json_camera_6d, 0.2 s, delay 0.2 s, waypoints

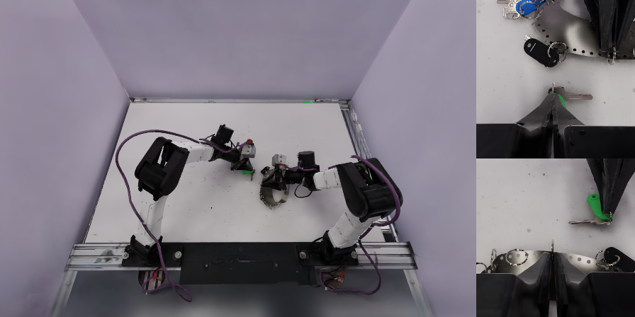R 110 100 897, -94 9 32, 13 -80 59, 2. L 54 41 935, 88 36 31, -16 83 -53, 2. Camera 854, 0 -52 -86
{"right": {"position": [0.110, 0.100, 0.897], "rotation": [-0.308, -0.595, -0.743, 0.127, -0.799, 0.587], "gripper": 0.002}, "left": {"position": [0.054, 0.041, 0.935], "rotation": [0.446, -0.417, -0.792, -0.157, 0.835, -0.528], "gripper": 0.002}}

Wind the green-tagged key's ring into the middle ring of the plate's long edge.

{"right": {"position": [0.111, 0.075, 0.895], "rotation": [-0.211, -0.543, -0.813, 0.156, -0.840, 0.520], "gripper": 0.000}, "left": {"position": [0.059, 0.068, 0.914], "rotation": [0.272, -0.546, -0.792, -0.241, 0.758, -0.606], "gripper": 0.000}}
